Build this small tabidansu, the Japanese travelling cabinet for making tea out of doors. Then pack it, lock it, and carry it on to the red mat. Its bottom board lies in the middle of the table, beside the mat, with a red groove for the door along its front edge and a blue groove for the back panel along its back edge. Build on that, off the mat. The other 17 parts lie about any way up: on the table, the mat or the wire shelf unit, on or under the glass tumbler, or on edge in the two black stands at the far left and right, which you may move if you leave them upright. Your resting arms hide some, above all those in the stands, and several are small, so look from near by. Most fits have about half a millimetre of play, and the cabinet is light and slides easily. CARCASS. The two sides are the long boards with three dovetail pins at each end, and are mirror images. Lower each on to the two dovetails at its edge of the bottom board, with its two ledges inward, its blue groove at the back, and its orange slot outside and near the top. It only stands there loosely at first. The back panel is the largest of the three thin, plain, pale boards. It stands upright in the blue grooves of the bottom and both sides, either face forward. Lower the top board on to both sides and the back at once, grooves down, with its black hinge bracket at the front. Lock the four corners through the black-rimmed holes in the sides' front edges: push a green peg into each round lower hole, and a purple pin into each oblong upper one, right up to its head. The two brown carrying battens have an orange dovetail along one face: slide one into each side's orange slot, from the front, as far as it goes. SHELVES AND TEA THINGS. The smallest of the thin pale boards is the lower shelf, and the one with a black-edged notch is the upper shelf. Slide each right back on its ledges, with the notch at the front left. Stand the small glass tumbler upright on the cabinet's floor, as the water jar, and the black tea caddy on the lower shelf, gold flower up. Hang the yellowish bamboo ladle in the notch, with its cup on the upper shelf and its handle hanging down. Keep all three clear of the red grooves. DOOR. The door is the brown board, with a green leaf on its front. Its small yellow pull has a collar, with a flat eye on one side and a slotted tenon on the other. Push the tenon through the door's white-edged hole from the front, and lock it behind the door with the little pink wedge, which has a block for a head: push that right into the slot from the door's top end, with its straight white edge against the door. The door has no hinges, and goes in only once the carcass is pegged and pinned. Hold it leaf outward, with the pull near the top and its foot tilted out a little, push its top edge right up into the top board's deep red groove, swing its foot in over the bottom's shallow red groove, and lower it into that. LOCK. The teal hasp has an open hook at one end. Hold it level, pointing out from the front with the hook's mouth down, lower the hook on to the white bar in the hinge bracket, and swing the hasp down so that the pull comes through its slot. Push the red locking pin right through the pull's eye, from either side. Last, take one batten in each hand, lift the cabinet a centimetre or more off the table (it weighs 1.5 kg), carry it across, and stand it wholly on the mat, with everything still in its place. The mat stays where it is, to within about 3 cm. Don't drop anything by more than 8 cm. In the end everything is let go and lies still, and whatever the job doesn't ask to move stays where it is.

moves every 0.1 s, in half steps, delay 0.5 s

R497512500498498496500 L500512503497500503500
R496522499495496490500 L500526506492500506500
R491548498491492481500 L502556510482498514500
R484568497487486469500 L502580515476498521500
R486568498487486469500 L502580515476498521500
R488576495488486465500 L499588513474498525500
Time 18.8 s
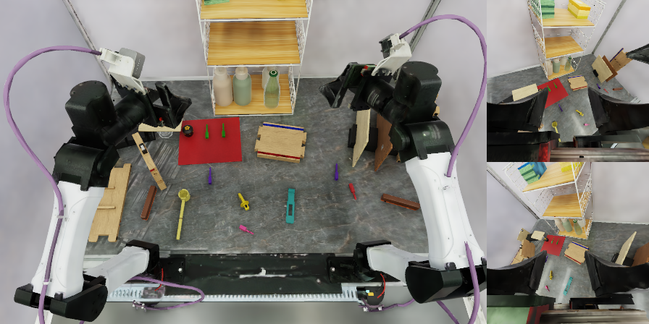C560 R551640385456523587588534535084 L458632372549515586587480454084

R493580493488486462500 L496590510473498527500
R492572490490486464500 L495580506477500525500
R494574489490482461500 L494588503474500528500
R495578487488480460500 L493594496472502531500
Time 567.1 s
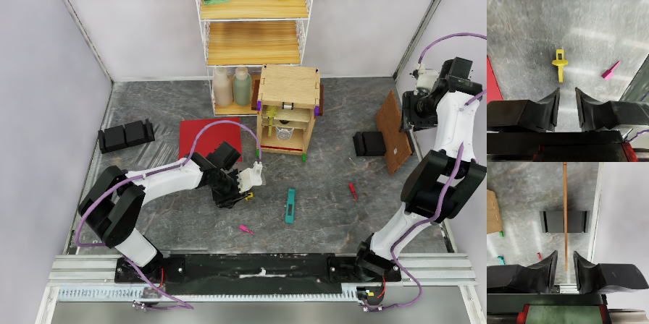C560 R616694392500588547600500500034 L485731349549587506521496402031

L544440540525504436500
L543436542525504439500
L539436538526502442500
L537436536524502446500
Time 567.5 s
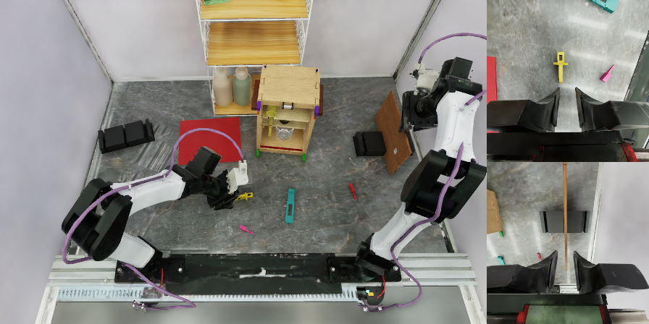C560 R616694392500588547600500500034 L486731349569572510521494402031

L533436535524502449500
L532438537522502455500
L527446533519502461500
L524450530517504469500
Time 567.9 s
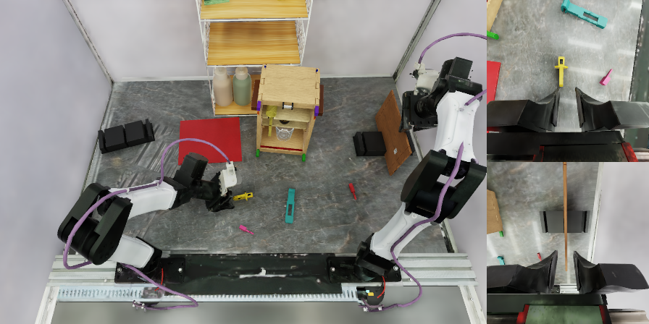C560 R616694392500588547600500500034 L487731349582556514520494402031

L523454529516502474500
L520456529516502479500
L515462525512502484500
L514466523511502485500
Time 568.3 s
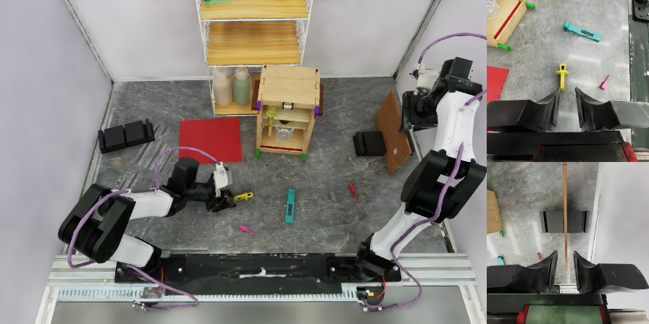C560 R616694392500588547600500500034 L489729350590541516520495402031

L512468522509500487500
L512470522509500490500
L511476518510500492500
L508482515507500495500
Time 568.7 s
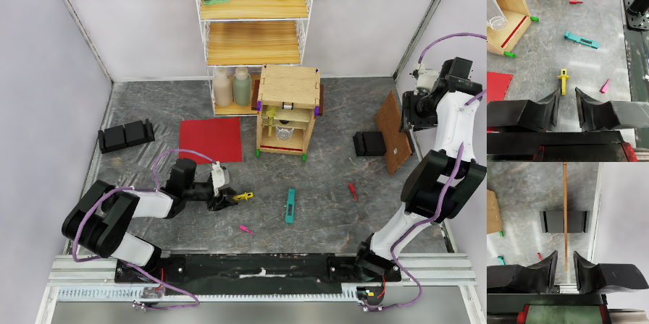C560 R616694392500588547600500500034 L490727351592535517519497402031

L505486513506500497500
L502490510
L500496506
hold
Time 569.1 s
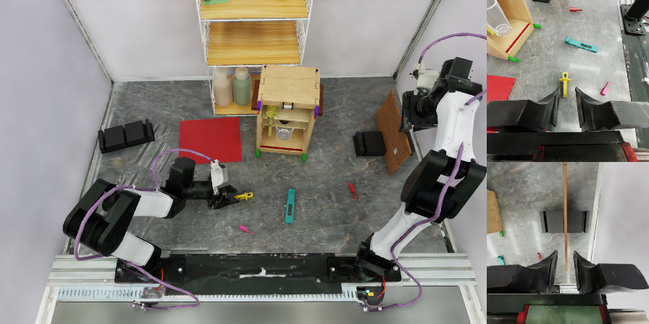C560 R616694392500588547600500500034 L491725352593531517518498402031

hold
L499504499
L499504499
L499504499
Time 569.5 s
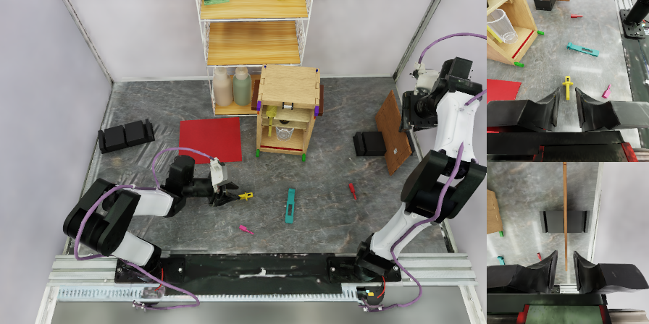C560 R616694392500588547600500500034 L492723354594529518518500402031

L499504499
L499504499
L499504499
L499504499
hold
R500506503 L500506500
R500512506 L501508499
R502524510 L503514500
R501536514500500503500 L506518500
R501546517 L509524502
R499550518 L513528504
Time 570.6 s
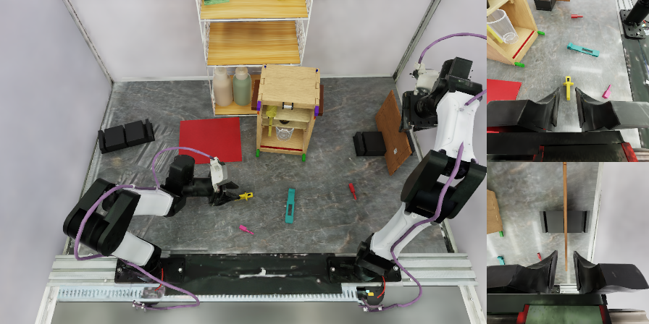C560 R616694392500588547600500500034 L492723354594529517518500402031

R498552523 L514528502507498498500
R498556523 L513526501507498498500
R498550517496500504500 L511516499507498498500
R498546514496500504500 L507510498506496497500
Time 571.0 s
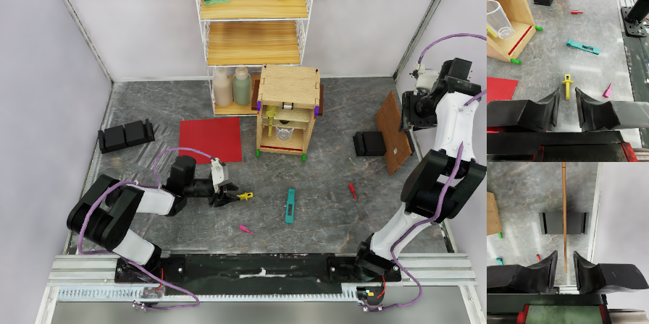C560 R617696393500588548600500500034 L492726354594531517518497402031

R496542513 L506508497504496498500
R495544514 L505508494
R494546513494500503500 L505510494
R492548512493500505500 L504510493
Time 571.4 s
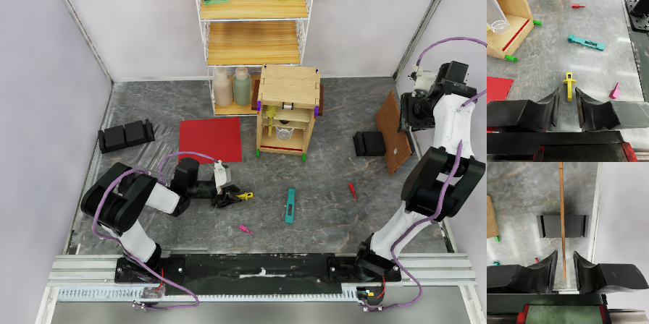C560 R618699395501587548600499499034 L493731355594531516518498402031

R492546512493500505500 L504510493
R492540509494500503500 L502508491
R492536506494500503500 L502504491
R492532503494498503500 L502504491
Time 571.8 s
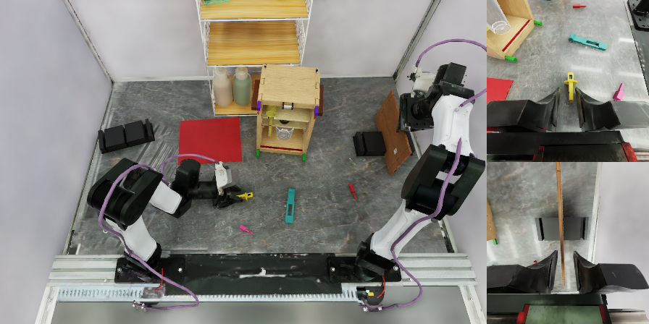C560 R618701397501587549600499499034 L494732356594530517518499402031

R492528503494498503500 L501504490
R493528502493498502500 L501504490
R492528500493498502500 L500504492
R492528500494498503500 L498502496
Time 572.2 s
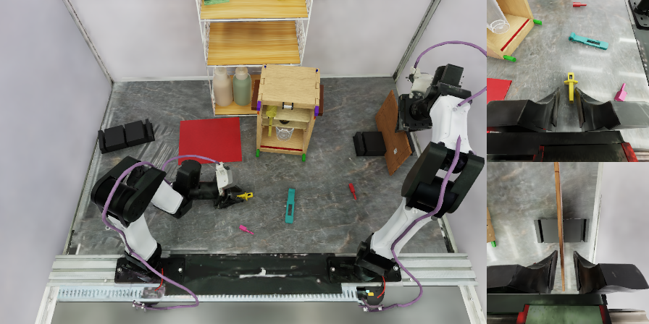C560 R618703398501587549600500499034 L494733356594530517518500402031

R496520499
R500508500 L499504499
L499504499
R501496501
